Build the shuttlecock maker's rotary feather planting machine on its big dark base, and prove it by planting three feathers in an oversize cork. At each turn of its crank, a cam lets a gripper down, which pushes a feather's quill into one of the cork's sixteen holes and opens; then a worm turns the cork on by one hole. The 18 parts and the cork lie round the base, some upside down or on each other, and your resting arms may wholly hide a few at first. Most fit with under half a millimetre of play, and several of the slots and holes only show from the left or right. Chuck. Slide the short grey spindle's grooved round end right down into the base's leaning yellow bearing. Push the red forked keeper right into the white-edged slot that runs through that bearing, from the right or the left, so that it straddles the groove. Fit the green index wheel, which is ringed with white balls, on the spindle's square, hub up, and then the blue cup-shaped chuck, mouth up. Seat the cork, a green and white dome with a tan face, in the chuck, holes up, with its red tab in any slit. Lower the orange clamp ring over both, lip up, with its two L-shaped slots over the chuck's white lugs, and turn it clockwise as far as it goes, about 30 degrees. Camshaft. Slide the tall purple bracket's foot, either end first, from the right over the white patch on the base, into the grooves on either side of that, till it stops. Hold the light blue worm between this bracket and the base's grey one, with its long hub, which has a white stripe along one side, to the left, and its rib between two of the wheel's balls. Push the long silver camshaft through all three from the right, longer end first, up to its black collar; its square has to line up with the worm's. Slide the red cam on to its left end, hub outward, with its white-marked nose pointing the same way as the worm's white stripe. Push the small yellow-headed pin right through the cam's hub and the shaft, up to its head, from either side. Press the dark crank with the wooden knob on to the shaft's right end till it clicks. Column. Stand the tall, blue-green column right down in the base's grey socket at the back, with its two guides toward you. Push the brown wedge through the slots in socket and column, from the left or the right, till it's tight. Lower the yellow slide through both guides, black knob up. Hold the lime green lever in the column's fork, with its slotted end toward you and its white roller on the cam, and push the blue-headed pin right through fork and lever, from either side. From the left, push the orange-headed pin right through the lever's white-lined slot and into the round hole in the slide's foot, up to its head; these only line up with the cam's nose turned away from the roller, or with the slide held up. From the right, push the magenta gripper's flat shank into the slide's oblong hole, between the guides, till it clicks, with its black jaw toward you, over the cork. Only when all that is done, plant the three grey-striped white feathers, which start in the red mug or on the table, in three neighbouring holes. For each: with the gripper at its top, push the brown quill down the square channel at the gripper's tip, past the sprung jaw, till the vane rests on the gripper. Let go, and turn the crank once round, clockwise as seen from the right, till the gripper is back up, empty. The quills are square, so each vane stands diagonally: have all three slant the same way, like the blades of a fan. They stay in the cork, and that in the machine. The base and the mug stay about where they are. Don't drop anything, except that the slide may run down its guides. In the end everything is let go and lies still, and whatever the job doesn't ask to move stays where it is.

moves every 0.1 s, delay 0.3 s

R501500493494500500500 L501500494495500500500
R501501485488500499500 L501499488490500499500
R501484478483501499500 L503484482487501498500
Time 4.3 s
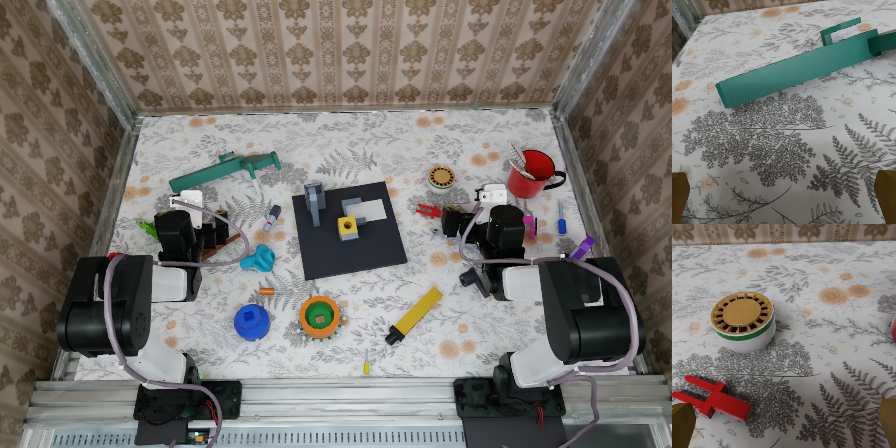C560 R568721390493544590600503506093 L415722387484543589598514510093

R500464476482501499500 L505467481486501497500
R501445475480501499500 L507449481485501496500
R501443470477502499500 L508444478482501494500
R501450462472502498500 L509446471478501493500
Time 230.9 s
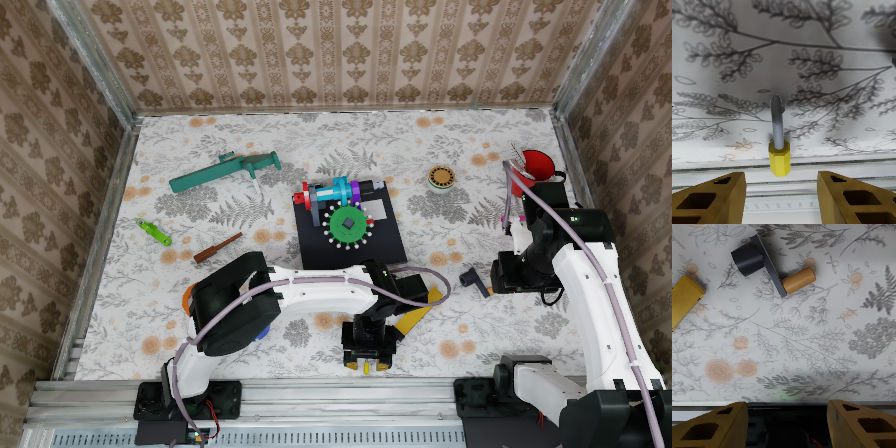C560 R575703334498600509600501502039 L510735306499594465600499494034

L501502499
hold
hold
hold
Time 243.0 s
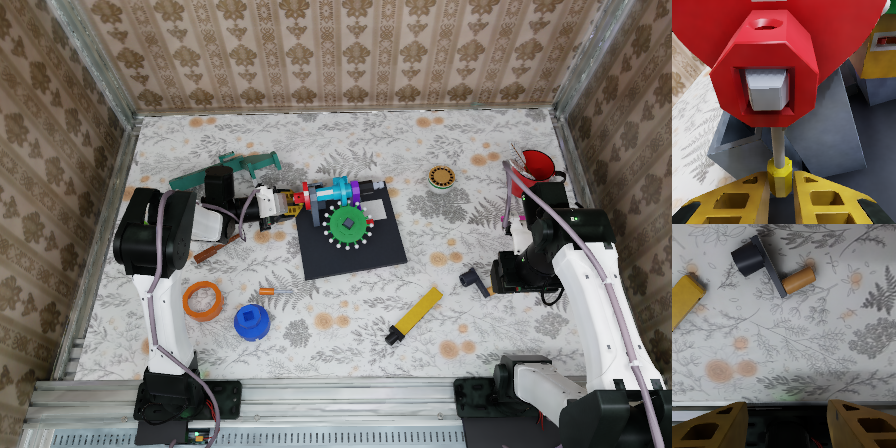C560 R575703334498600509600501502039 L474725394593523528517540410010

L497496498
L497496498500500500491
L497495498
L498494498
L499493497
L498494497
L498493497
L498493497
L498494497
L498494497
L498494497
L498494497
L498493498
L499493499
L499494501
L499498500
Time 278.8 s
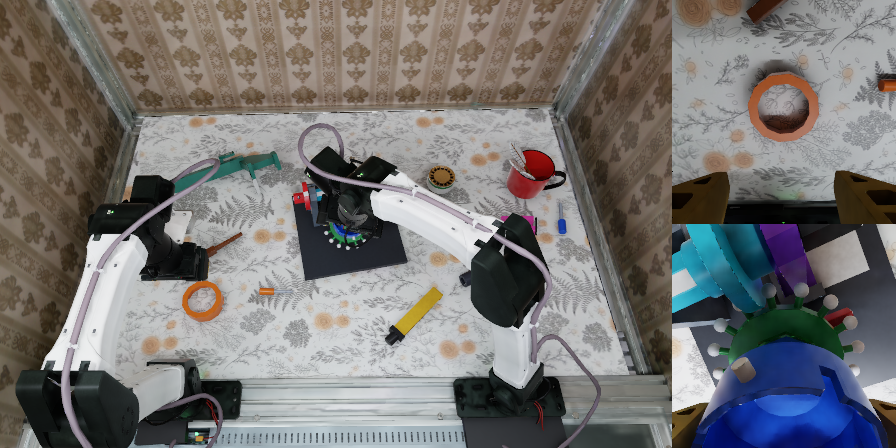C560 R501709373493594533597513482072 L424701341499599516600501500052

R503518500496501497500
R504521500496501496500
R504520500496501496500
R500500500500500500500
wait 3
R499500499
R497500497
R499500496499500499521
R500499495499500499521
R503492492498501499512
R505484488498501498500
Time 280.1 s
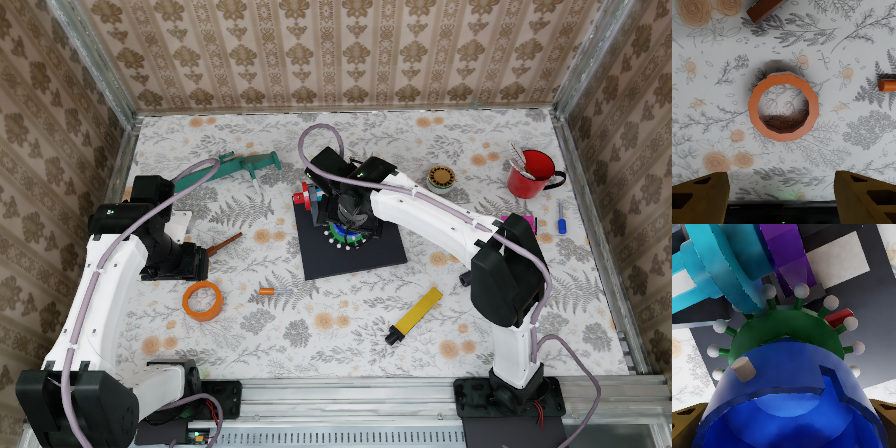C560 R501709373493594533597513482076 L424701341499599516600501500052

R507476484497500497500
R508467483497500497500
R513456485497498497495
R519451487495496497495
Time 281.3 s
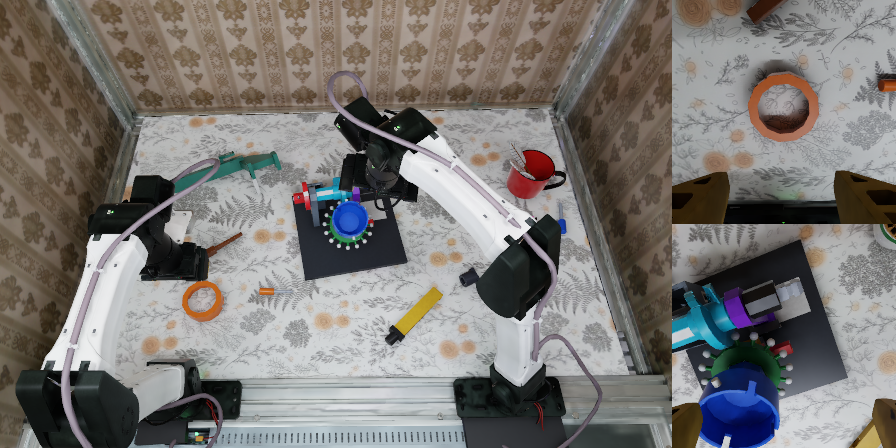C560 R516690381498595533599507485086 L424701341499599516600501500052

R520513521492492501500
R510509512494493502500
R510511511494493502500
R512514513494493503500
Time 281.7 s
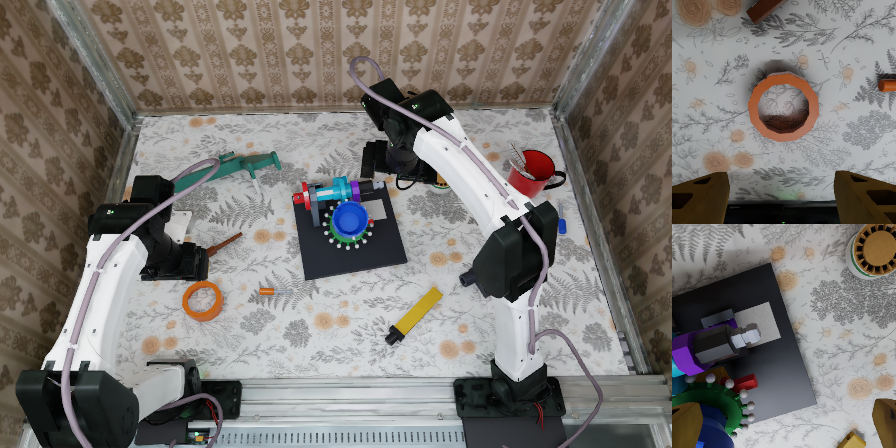C560 R526694391502596527599502488086 L424701341499599516600501500052

R516519519493493503500
R511515514494494503500
R511515516495494503500
R511515516496493504500
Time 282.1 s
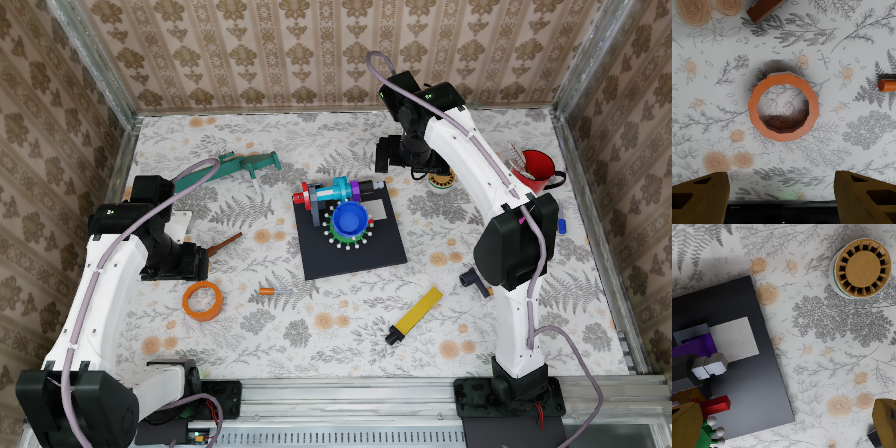C560 R533699396503597523600499492086 L424701341499599516600501500052

R513518521496493505500
R508514515497495505500
R511516517497496505500
R510516516497495505500
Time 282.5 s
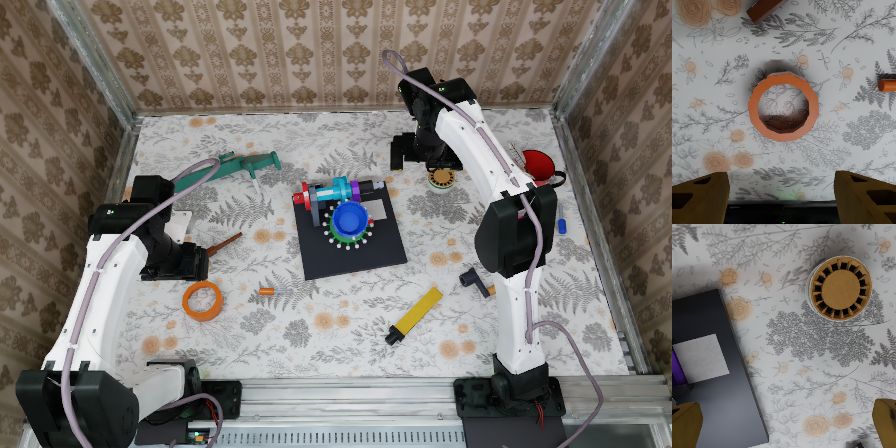C560 R541705402504598519600497495086 L424701341499599516600501500052

R510518518497495505500
R508518515497496505500
R506516512497497505500
R502512510498497506500
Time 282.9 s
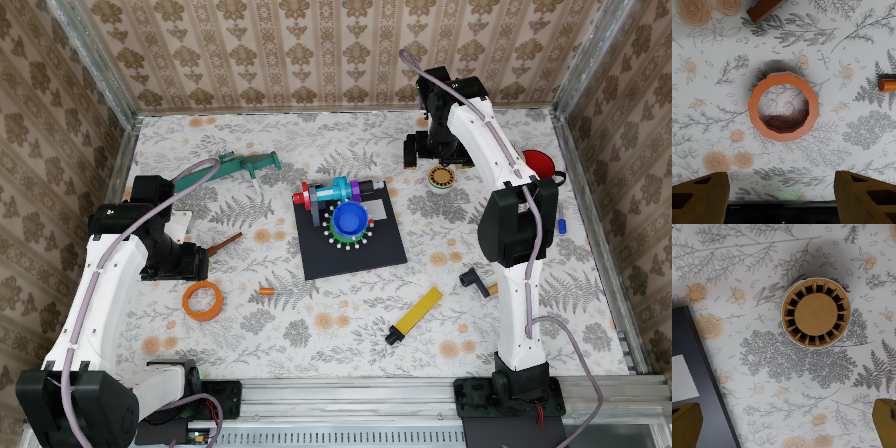C560 R549710408504599516600496497086 L424701341499599516600501500052

R499510509499497506500
R497510507499498506500
R497509506498498505500
R495510505498498505500
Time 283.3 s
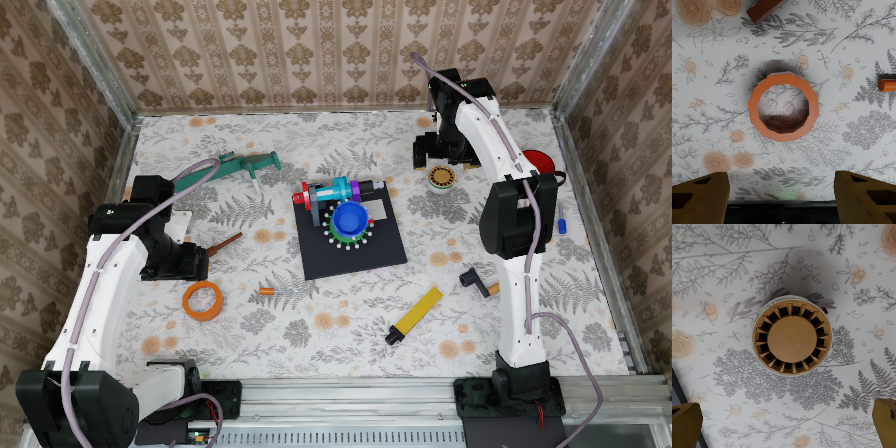C560 R554716411504599514600496499086 L424701341499599516600501500052

R495510504498498505500
R496508503498499505500
R496508504498499505500
R495508503497499505500
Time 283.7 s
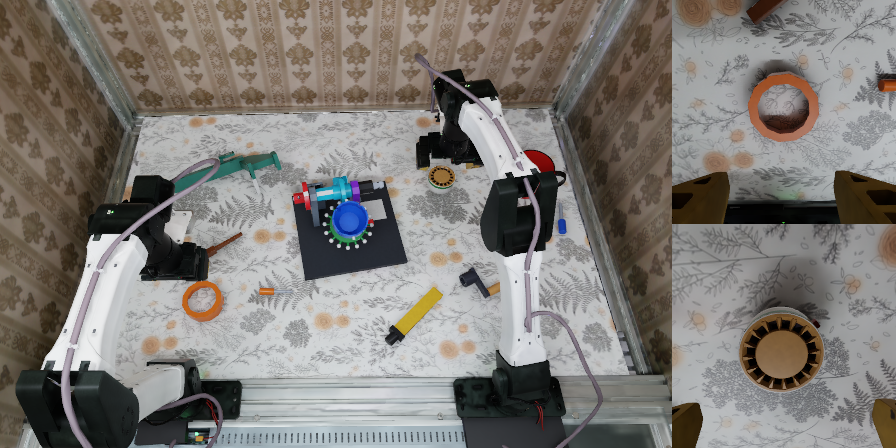C560 R557718413504599513600496500086 L424701341499599516600501500052

R493506502498499505500
R491503500498499505500
R491500499499499506500
R491500499499499506500
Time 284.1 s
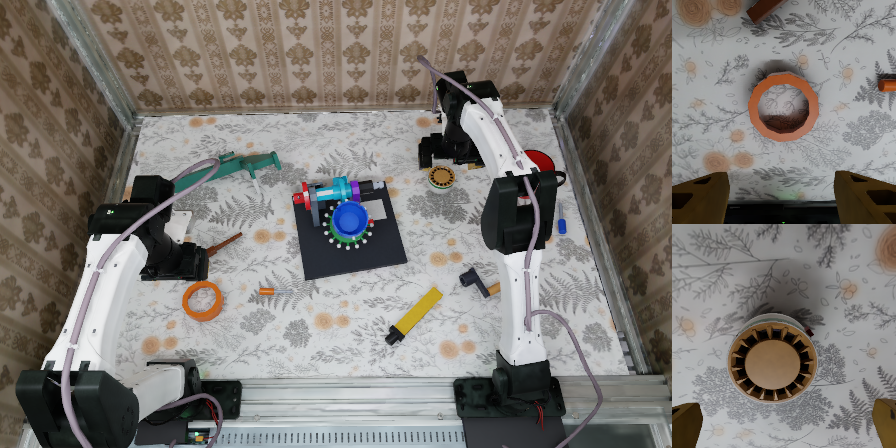C560 R558721414504599513600496500086 L424701341499599516600501500051

R491500499499499506500
R492500499499500504500
R494500499499500503500
R496500499
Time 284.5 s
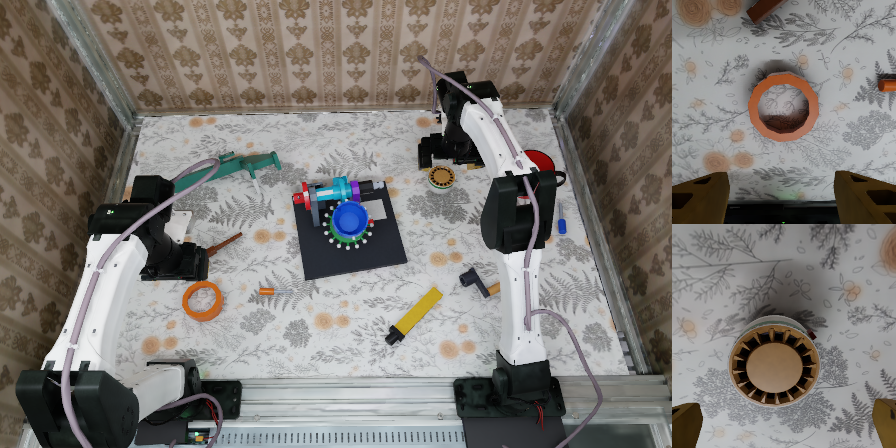C560 R558721414503599512600497500086 L424701341499599516600501500051

R498500500
hold
hold
R500502498
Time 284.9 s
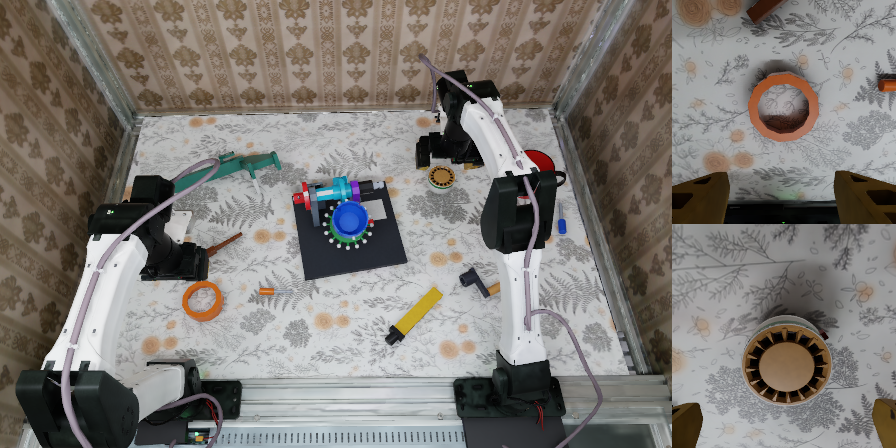C560 R556720414499599512600501501086 L424701341499599516600501500051

R500501498
R501501498
R501508501501500500500
R501515503
R501515502502500500500
R500514504
R501512504503500501500
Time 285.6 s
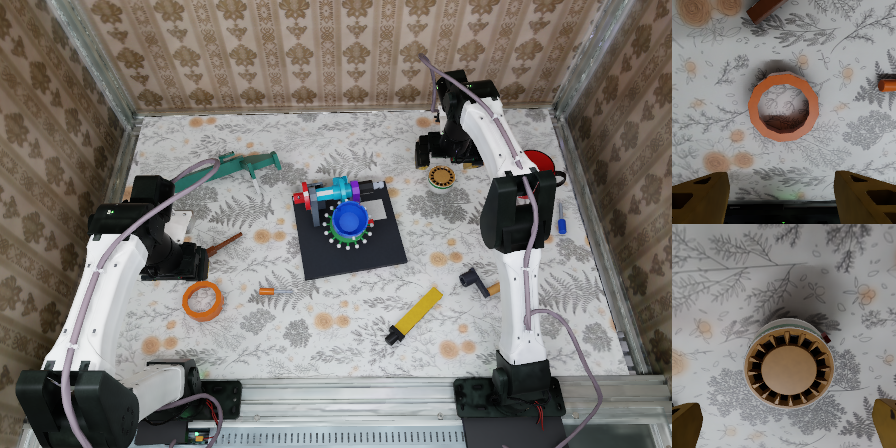C560 R556722415499599512600501501086 L424701341499599516600501500051

R500506505504500501500
R500503505504500501500
R501503504503500501500
R501504503
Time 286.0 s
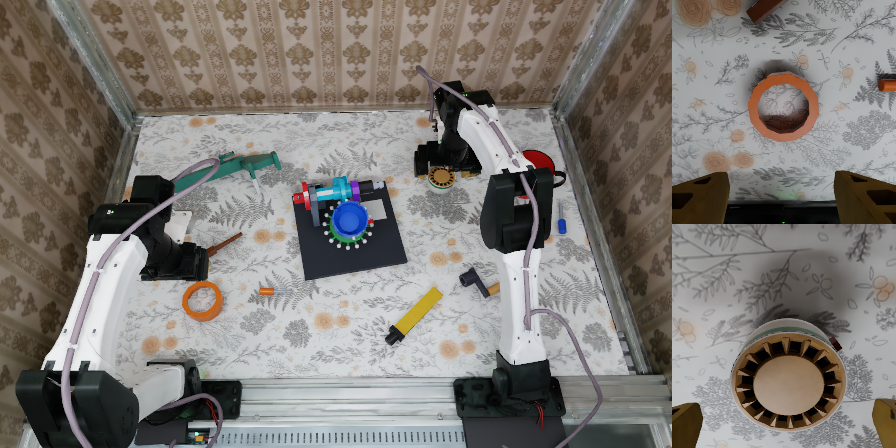C560 R556728414499599510600501501086 L424701341499599516600501500051

R501505503
R501506502
R501505502
R501503502
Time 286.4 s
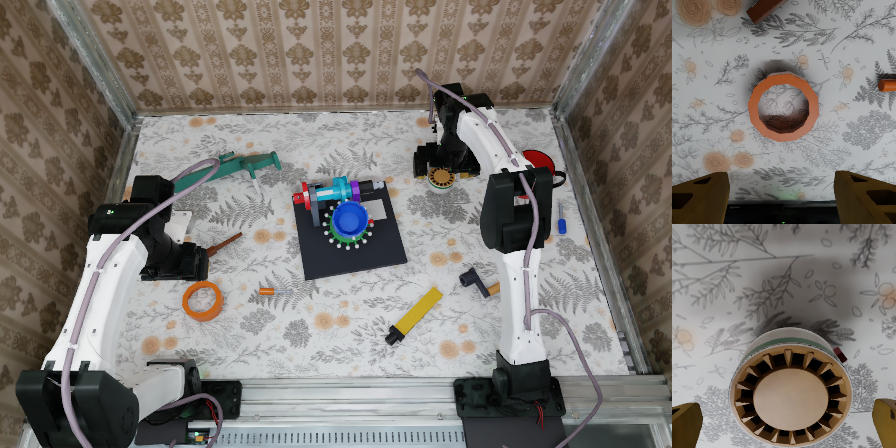C560 R556730414499599511600501501086 L424701341499599516600501500051

R501502501
R501501501
hold
hold
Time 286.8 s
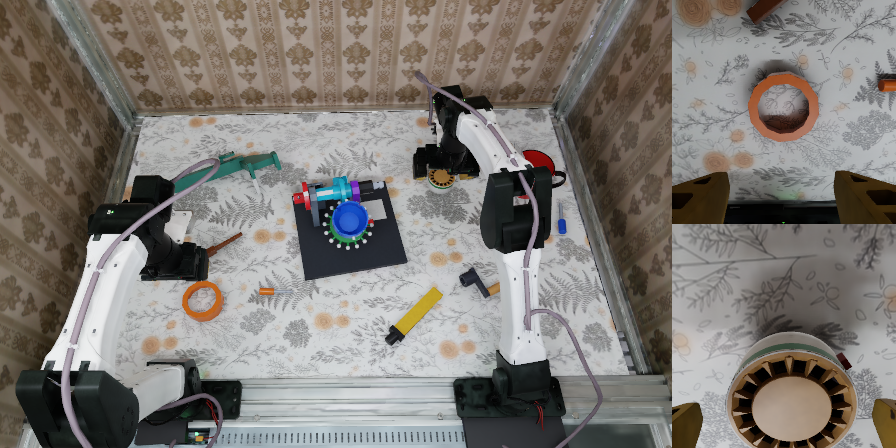C560 R556731415499599512600501501086 L424701341499599516600501500051

R501499501
R501496502
R501495502
R500494501
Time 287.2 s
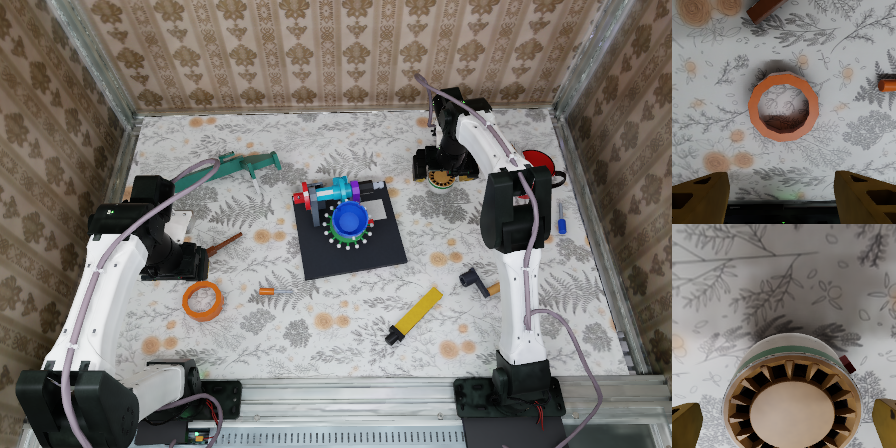C560 R556732414499599511600501501086 L424701341499599516600501500051

R500494501
R500494501
R500494501
R500494501
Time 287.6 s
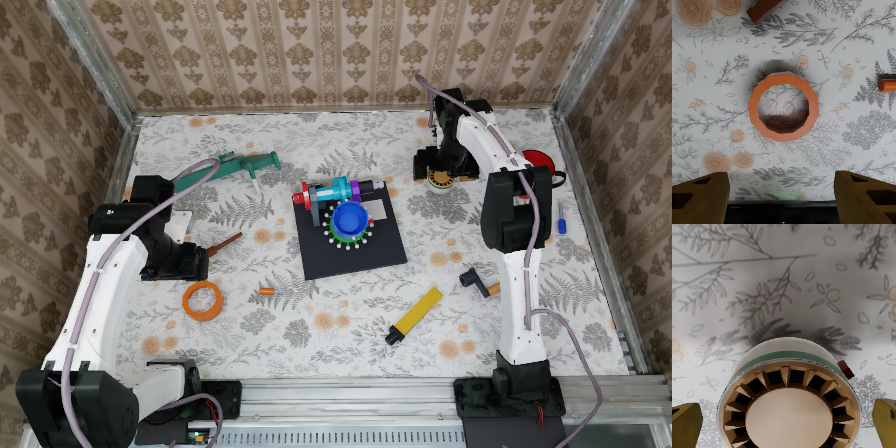C560 R556733415498599512600501501086 L424701341499599516600501500051

R500494501
R500494501
R500495501
R500496500
R500497500
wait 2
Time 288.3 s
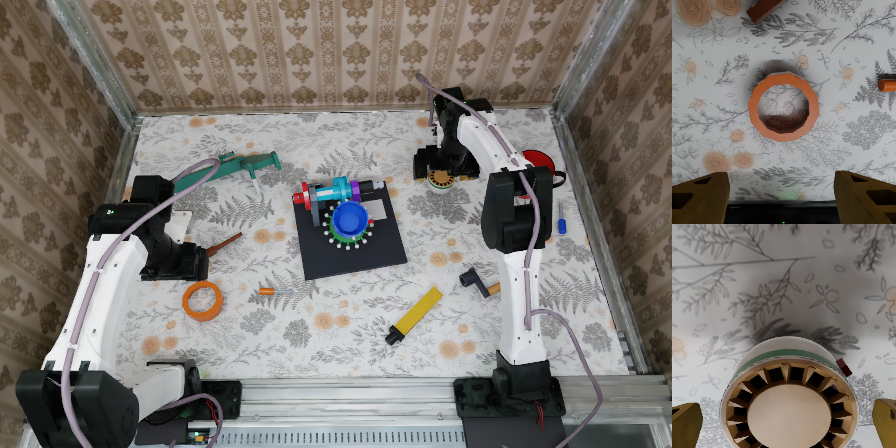C560 R556732415498599512600502501086 L424701341499599516600501500051

hold
hold
R500500500500500500460
R500500501500500500460
R500500501500500500460
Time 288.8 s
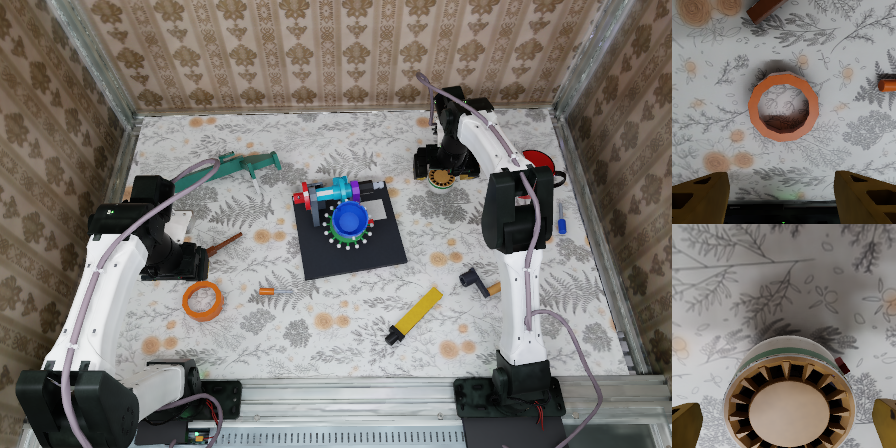C560 R556731415498599513600502501086 L424701341499599516600501500051

R500500501500500500460
R499500501500500500460
R500500501500500500460
hold
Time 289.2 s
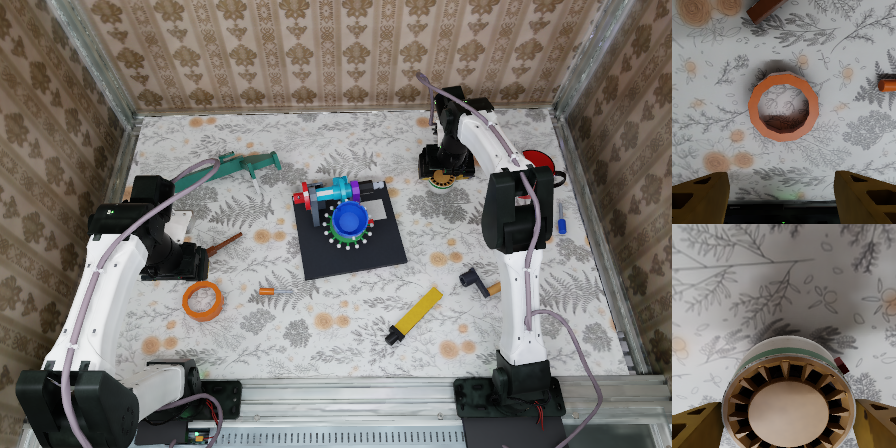C560 R556731415498599513600502501063 L424701341499599516600501500051

hold
hold
hold
R500502499
R500503499
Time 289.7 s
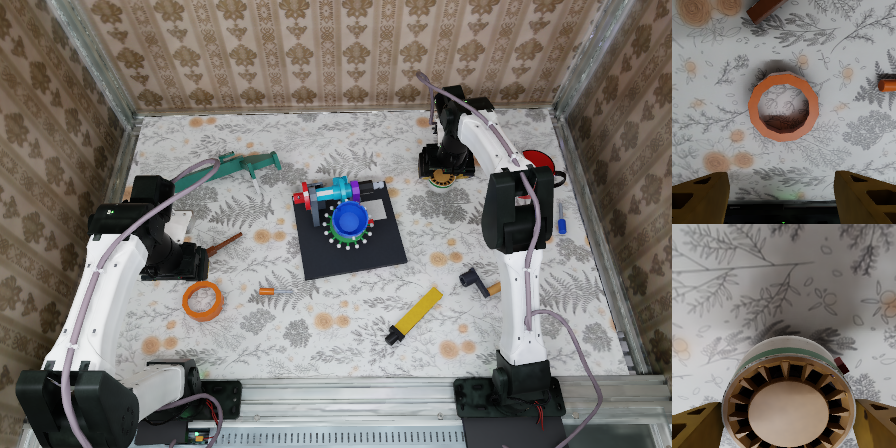C560 R556731415498599514600502501063 L424701341499599516600501500051

R500503499
R500503499
R500502499
R500502499
R500503499
R500503498
R500504498
R500503498
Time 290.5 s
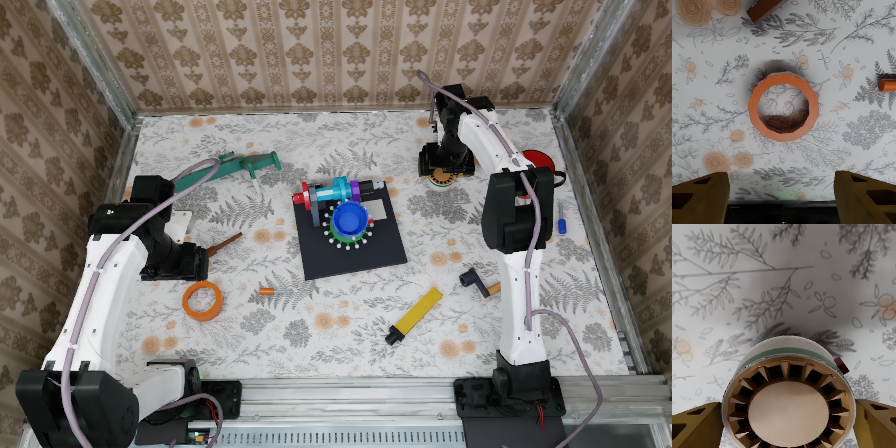C560 R556730416498599514600502501063 L424701341499599516600501500051

R500503499
R500503499
R500503499
R500503499
R500503500
R500503500
R500503500
R500503500
R500503500
R500502500
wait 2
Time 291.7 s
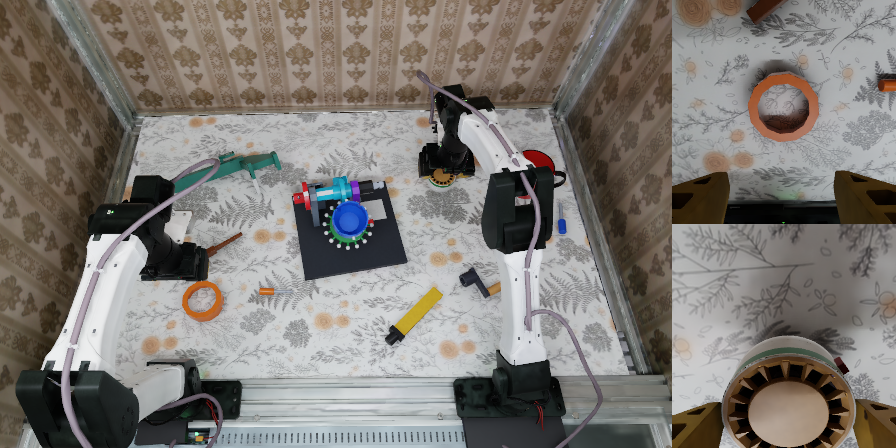C560 R556731416498599513600502501063 L424701341499599516600501500051

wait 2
R500489496499501499490
R501478491497501498490
R494462487498500498490
R488452483500500497490
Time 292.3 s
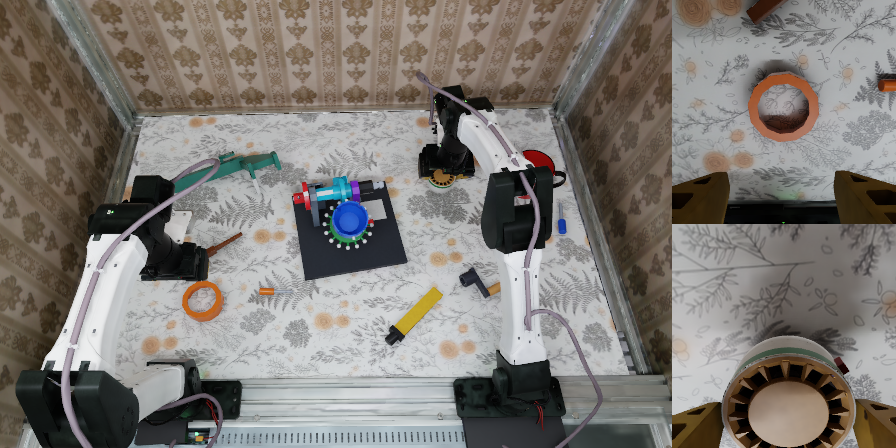C560 R556731415498599513600502501063 L424701341499599516600501500051

R480446477501499496490
R471438472504498496490
R466430469507497496490
R467424467510498496490
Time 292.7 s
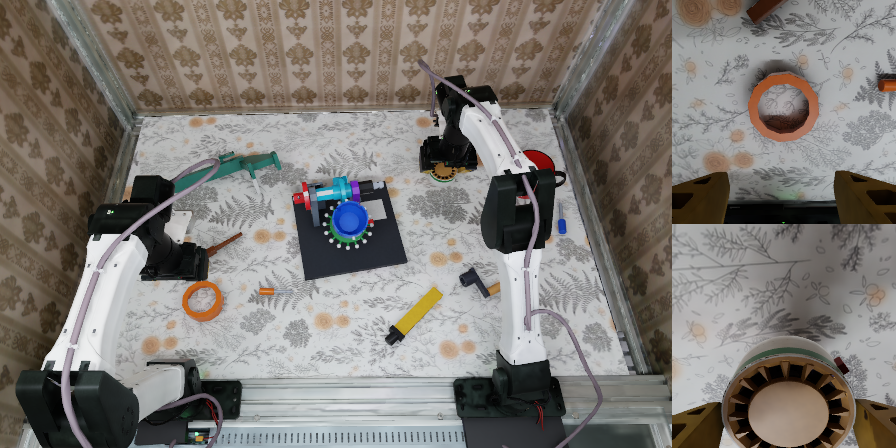C560 R555724414498599511600501501063 L424701341499599516600501500051

R469426466512498496490
R470432465513498496490
R468440464514498496490
R466447463514498497490
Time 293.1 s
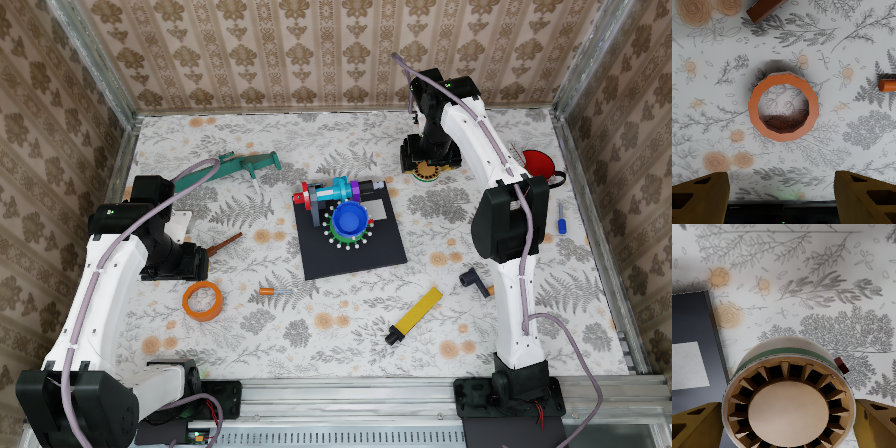C560 R542710405499599513600500509063 L424701341499599516600501500051

R470458464513498497490
R474465466512499498490
R480470471512500499490
R481473473513500500490
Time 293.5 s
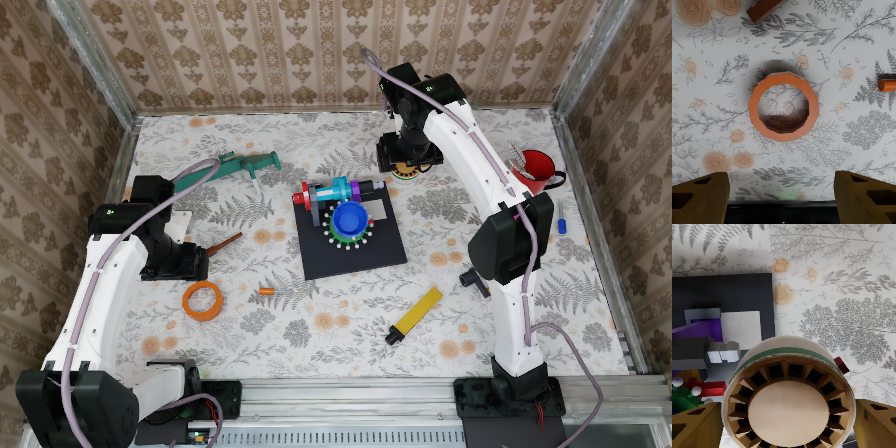C560 R528694395498597524599498516063 L424701341499599516600501500051

R478473474515500501490
R475473476516499503490
R471475477517499505490
R471479478518499507490
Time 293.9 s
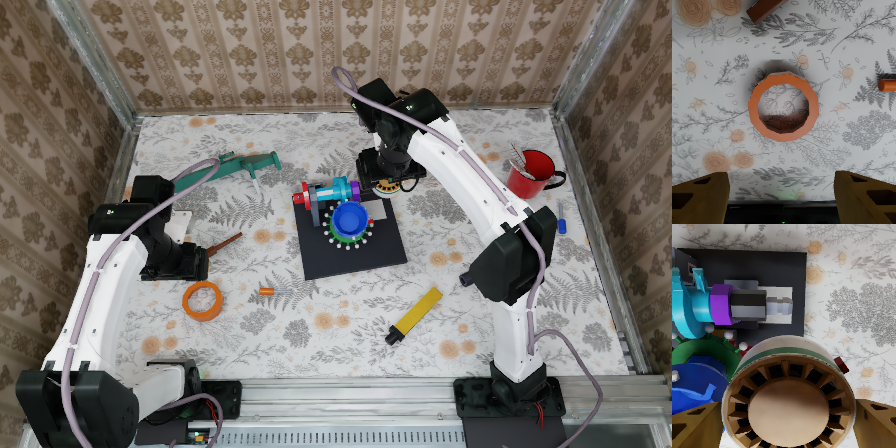C560 R518689383498596527597496522063 L424701341499599516600501500051

R471481478518499508490
R473491483516498508490
R476496490515499508490
R481501495513500507490
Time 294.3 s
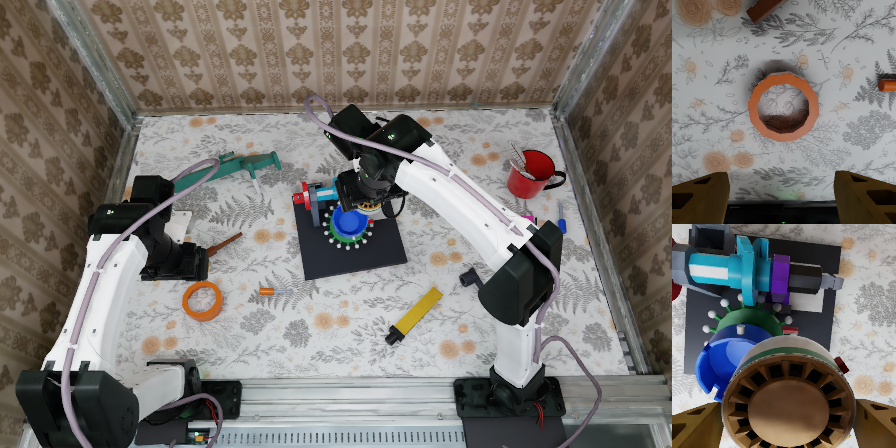C560 R508688373494594533595495529063 L424701341499599516600501500051

R489501503511501506490
R495498509510502505490
R499495512510503505490
R501494511509503504490
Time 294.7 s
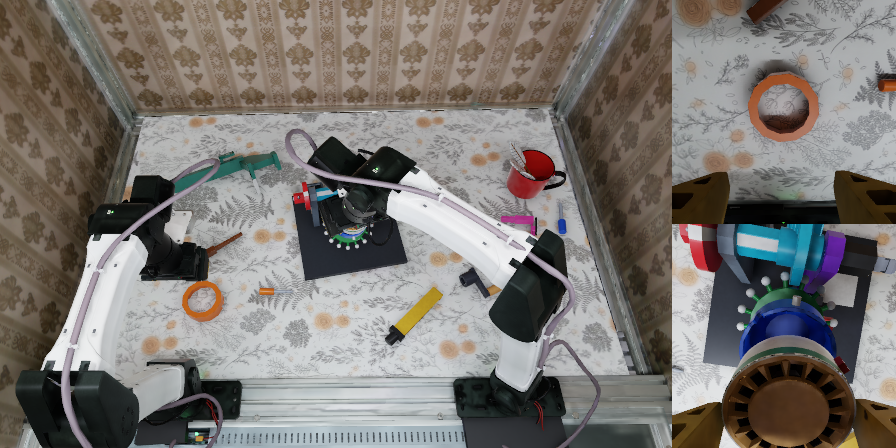C560 R501693366491593536593496535063 L424701341499599516600501500051

R501492509509502504490
R502491509508502503490
R503493508508502503490
R504496507507502503490
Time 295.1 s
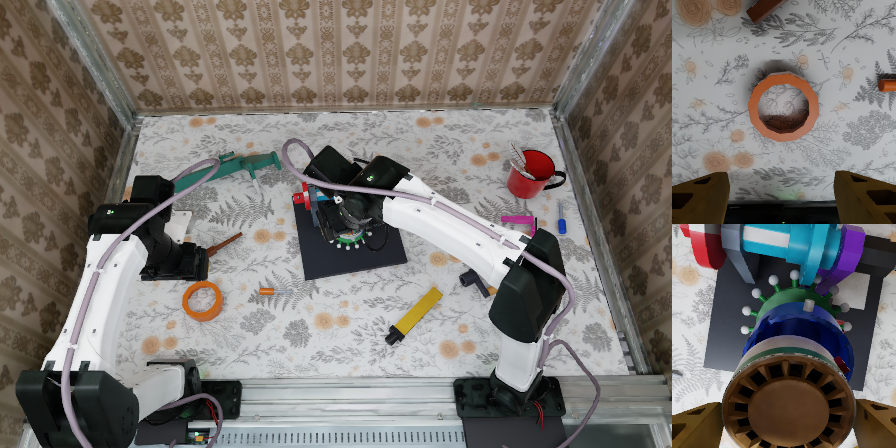C560 R500697366490592537593496536063 L424701341499599516600501500051

R504498507507502502490
R503498506506502502490
R503497505505502502490
R503497504505501502490
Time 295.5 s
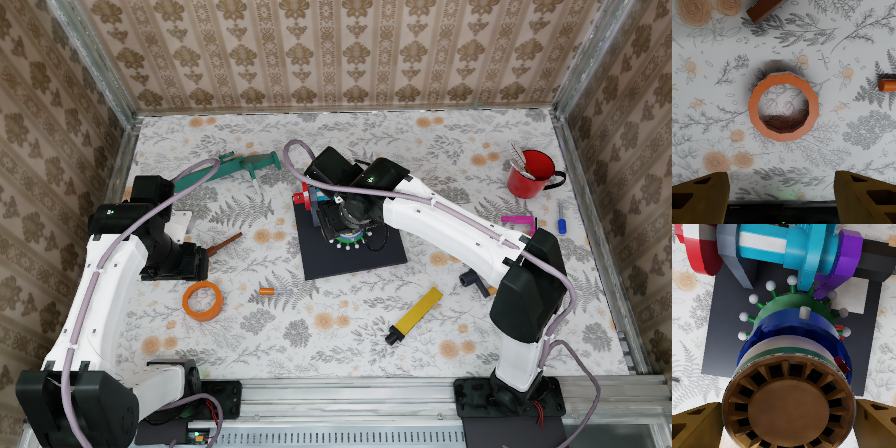C560 R500698367489592539594496535063 L424701341499599516600501500051

R502496503505501502490
R502495502505501502490
R502494502505501502490
R502493502505501502490
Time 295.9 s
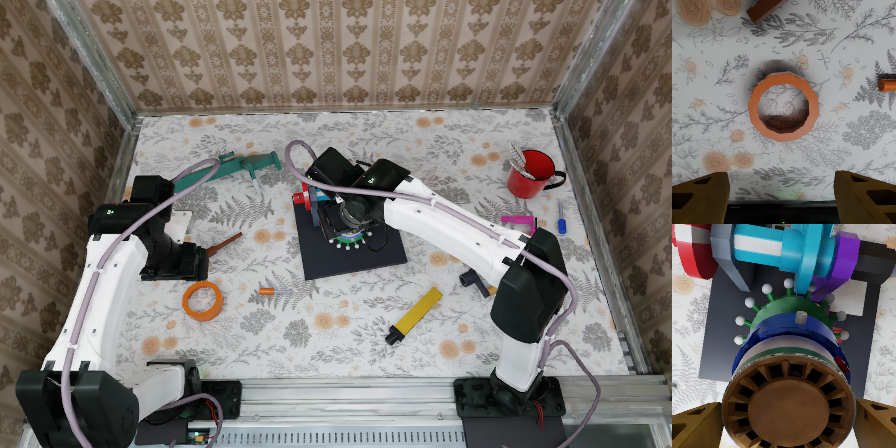C560 R501698368490591539594496534063 L424701341499599516600501500051

R502493502504501501490
R502493502503501501490
R502493502503501501490
R502493502503501501490
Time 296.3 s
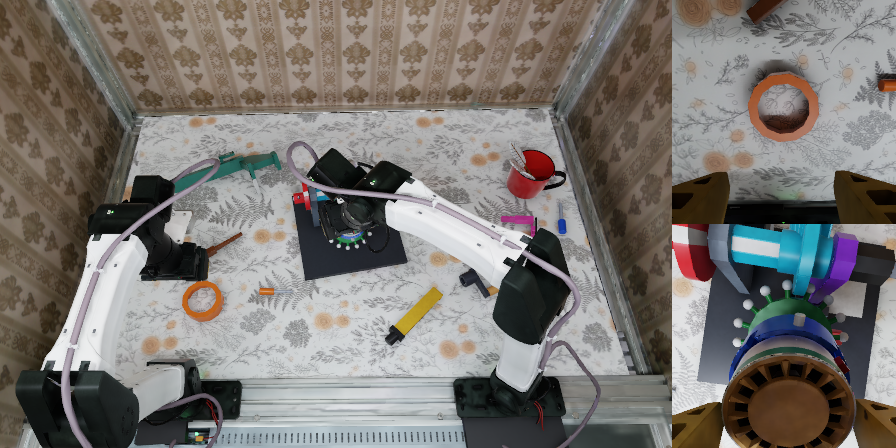C560 R501699368489591540594496534063 L424701341499599516600501500051

R500494502
R499496502
R499499502
hold
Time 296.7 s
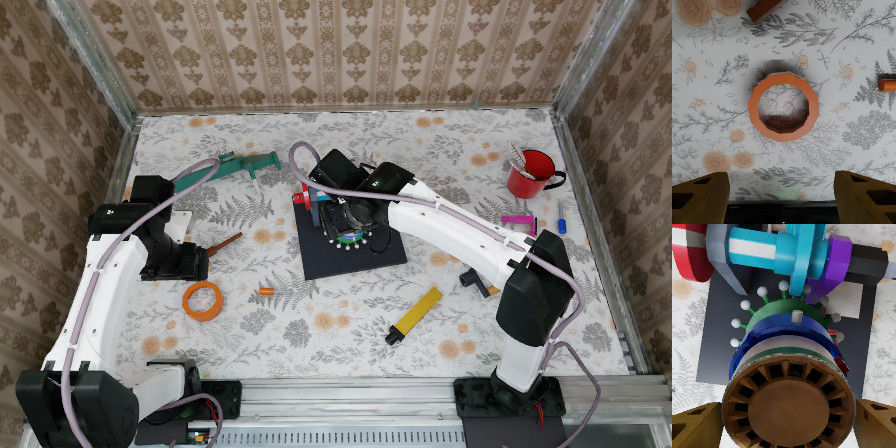C560 R502698368489590542594496533063 L424701341499599516600501500051

hold
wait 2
R498502500500499500509
R497504500
R498506501
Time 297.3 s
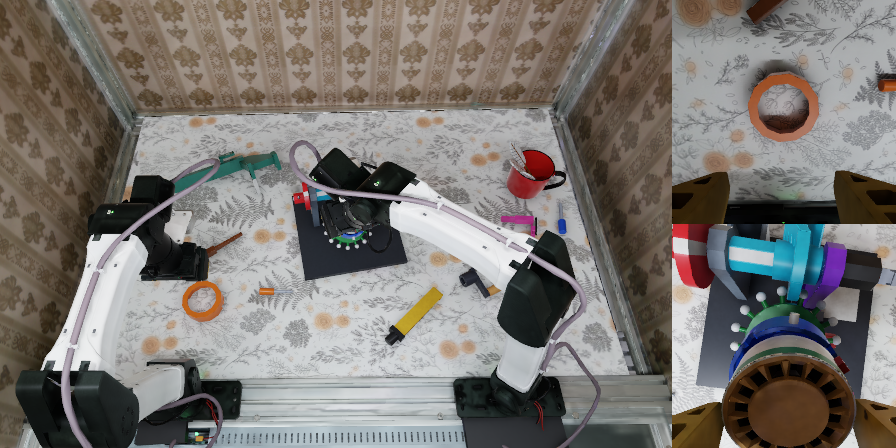C560 R502697369489589543594496533063 L424701341499599516600501500051

R500509501
R501510501
R501511501499500498500
R500510501
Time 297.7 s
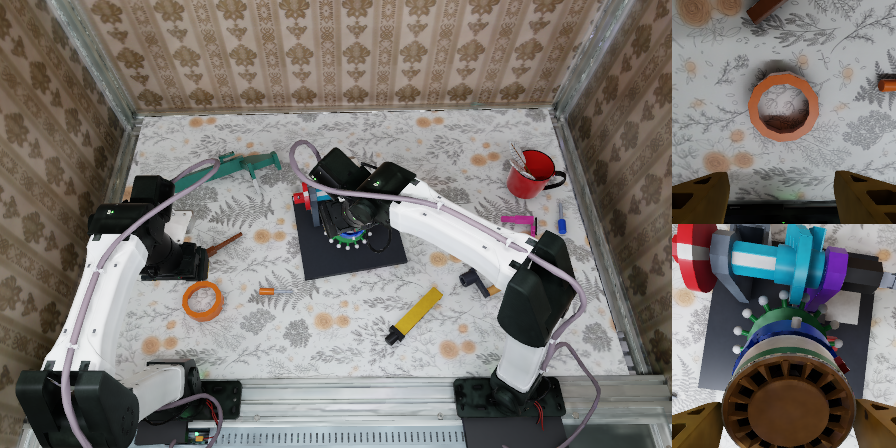C560 R501697369488589544594497533064 L424701341499599516600501500051

R500513501
R501513501498499498500
R501514502
R500514502
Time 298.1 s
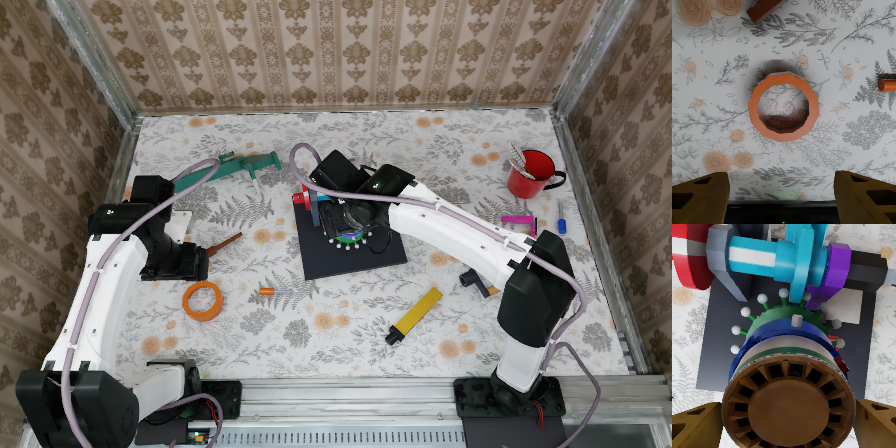C560 R501699369488589544594496533064 L424701341499599516600501500051

R500517503498499498500
R500518503498499498500
R501519502497499497500
R502520500496499496500
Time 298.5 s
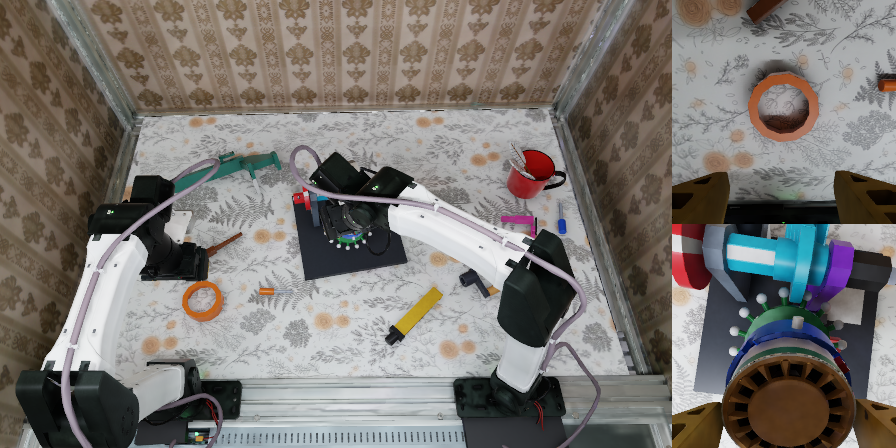C560 R501700370488589544594496533064 L424701341499599516600501500051

R502519500496499496500
R503522499495499495500
R504524498494499494500
R504524498494499494500
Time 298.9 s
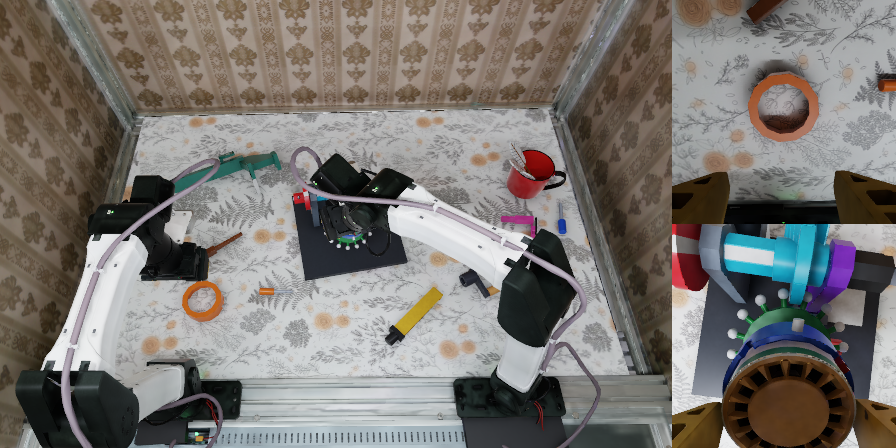C560 R501701370488589544594497533064 L424701341499599516600501500051

R505526497494499494500
R506527496493499493500
R506526496493499493500
R505525496493499493500
R505525496493499493500
R504522497494499494500
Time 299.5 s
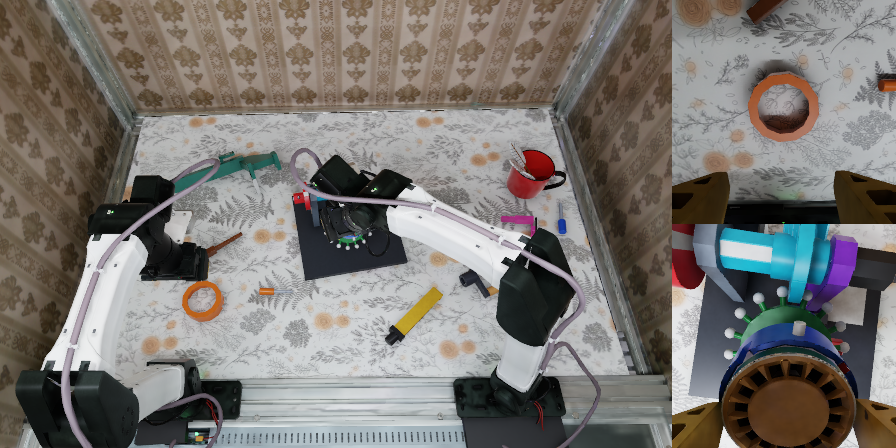C560 R501702370488589544595496532064 L424701341499599516600501500051

R503519497495499495500
R502516497496499496500
R501514498496499496500
R499511498497498497500
R498508499498498498500
R497506500
R497506500
R498506500
R498506500
R498506501
R498506500
R498506500
R498506500
R498505500
R499505499
R500505499
R500505499
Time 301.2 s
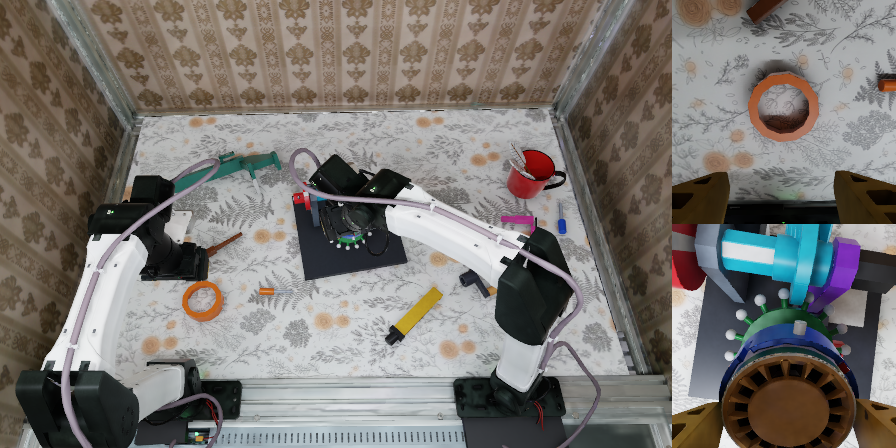C560 R501703371489589544594496533064 L424701341499599516600501500051

R500505499
R500505498
R500505499
R500505499
R500500500500500500500
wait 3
R499499499 L500507506505498501500
R499499499 L500515512510495501500
R500499498500500500514 L500529508511494501536
R502499497500500500511 L500536505511494501536
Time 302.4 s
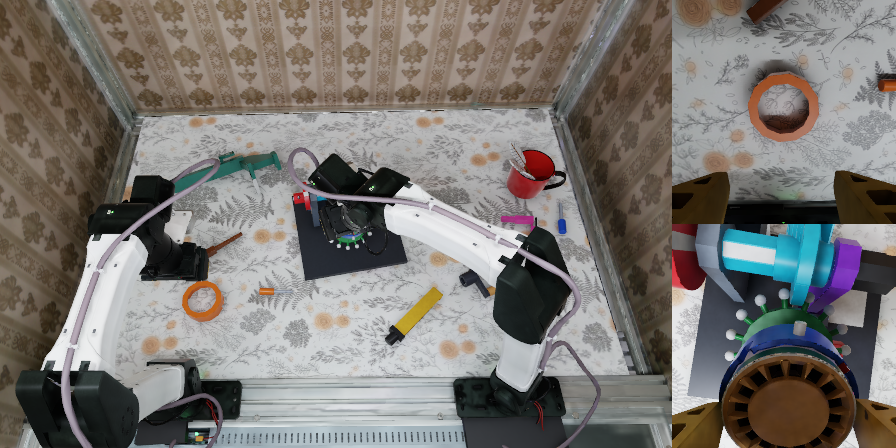C560 R501702371489589544594495534064 L424701341499599516600501500051

R502498497500501500506 L500533504510494502519
R505492493499500499500 L499533504509495502507
R507487490 L498534503509496502507
R508483488 L498533502508496501500
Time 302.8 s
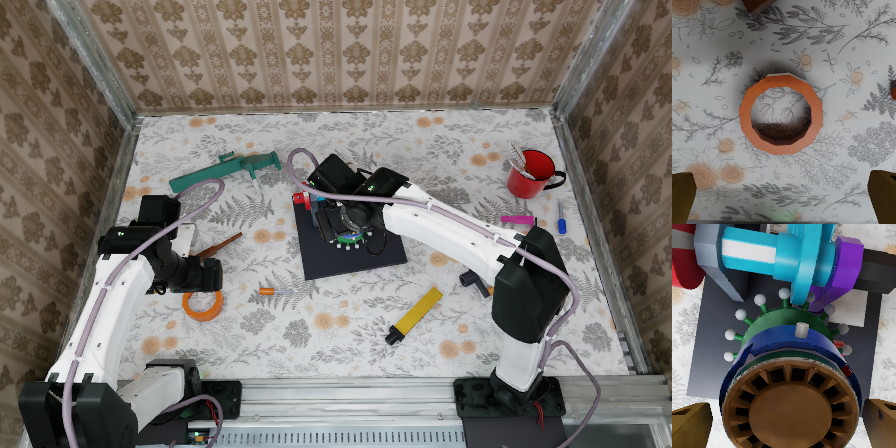C560 R501703371490590543594495534076 L424711339499598520600500504086

R519476486497500498500 L498520505507497501500
R530469485496500498500 L498506511507498502500
R528470487 L499498513507499502500
R535467486498500501500 L498498510505499502500
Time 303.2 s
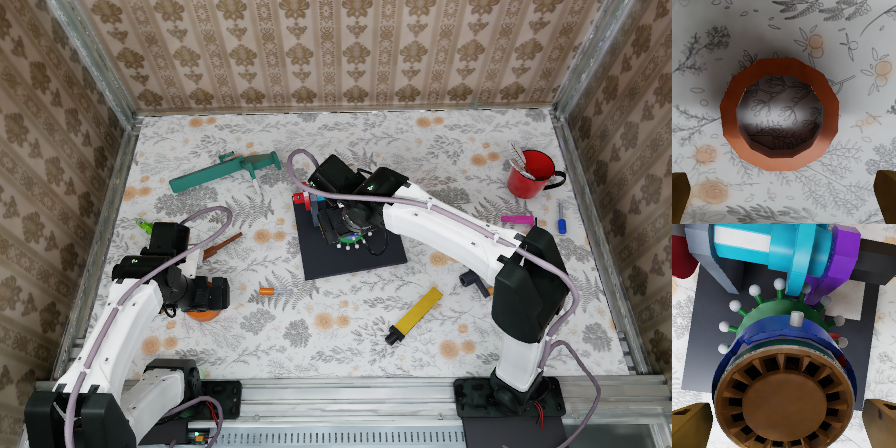C560 R502703369492591541594493534075 L424723335498598522600500508093

R542465487498501501500 L498499507504499502500
R549466486498502500500 L498499506503499502500
R551471482496502499500 L498500504502499502500
R550478478495502499500 L499500502
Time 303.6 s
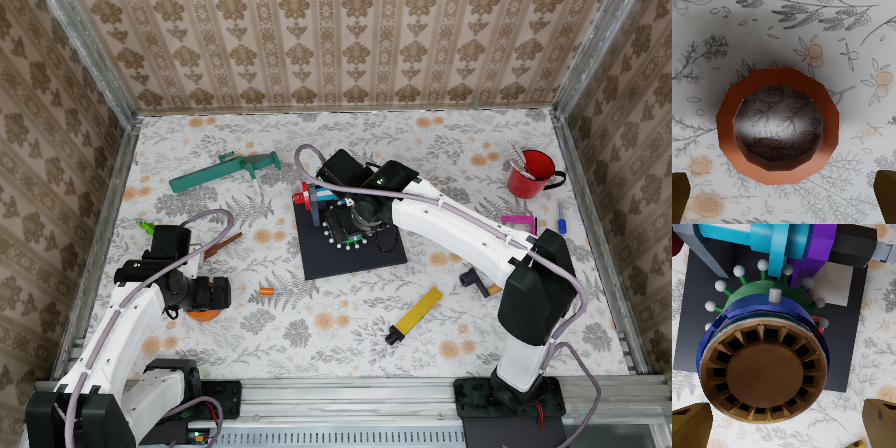C560 R508700367494593537593492535075 L424723337498597525600500508093

R549485476494502498500
R551490474493502499500
R550491473493502499500
R548492472493502500500
